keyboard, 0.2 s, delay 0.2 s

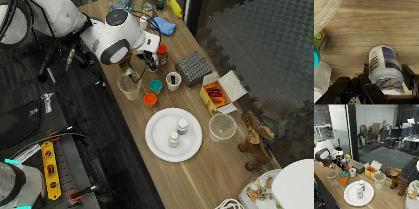R -20 903 610, 29 95 14, -43 0 90, 47. Camera 948, 0 91 42, 100 0 0

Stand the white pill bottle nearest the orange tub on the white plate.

> a3 r30 s10 x40
